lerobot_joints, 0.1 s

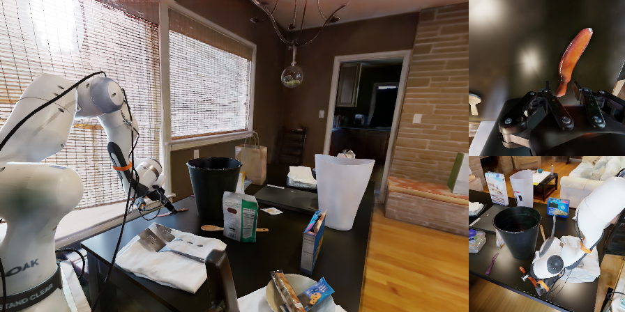R joints 53 41 -17 -110 -69 160 119, 562 367 19, 58 -14 -80, 22 98 -2, 46. Camera 6 -610 534, 69 69 -20, 71 -70 3
{"j1.pos": 52.9, "j2.pos": 41.2, "j3.pos": -17.5, "j4.pos": -110.4, "j5.pos": -69.5, "j6.pos": 160.4, "j7.pos": 118.8, "grip.pos": 52}

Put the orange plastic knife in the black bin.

{"j1.pos": 53.4, "j2.pos": 44.0, "j3.pos": -18.5, "j4.pos": -107.7, "j5.pos": -71.1, "j6.pos": 161.5, "j7.pos": 121.7, "grip.pos": 44}
